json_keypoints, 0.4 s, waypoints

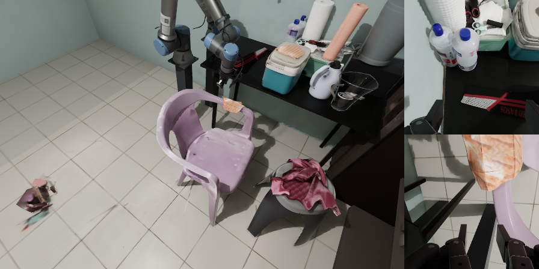R 409 -306 24, -22 29 -93, -8 -96 -28, 35. L 382 260 433, 50 -1 -87, -3 -100 0, 88. Camera 899 -1224 802, -36 51 -78, 81 58 1
{"right": {"points": [435.5, -340.8, 135.9, 411.1, -280.0, 31.8, 406.6, -332.6, 16.6]}, "left": {"points": [321.6, 261.0, 537.2, 380.4, 205.8, 433.3, 383.2, 313.3, 433.4]}}

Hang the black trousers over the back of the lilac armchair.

{"right": {"points": [323.3, -192.9, 180.4, 328.6, -166.0, 60.3, 316.7, -220.3, 60.5]}}
